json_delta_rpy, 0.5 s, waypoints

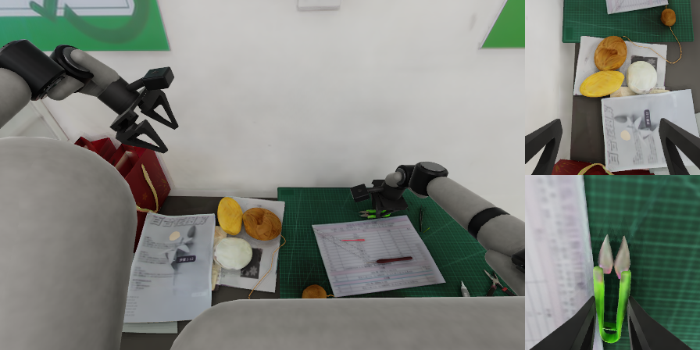R 537 -286 27, 1 7 -100, 100 5 1, 25. L 504 262 352, -2 -57 -82, -100 3 0, 79. Base. Camera 62 58 678, 70 1 -71, 0 -100 -2

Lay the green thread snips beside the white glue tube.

{"right": {"position": {"x": 3.1, "y": -2.5, "z": 22.2}, "rotation": {"roll": -0.3, "pitch": -0.6, "yaw": 0.1}, "grip": 0.22}, "left": {"position": {"x": 0.1, "y": 0.0, "z": -0.2}, "rotation": {"roll": -0.2, "pitch": 0.7, "yaw": -0.5}, "grip": 0.87}}
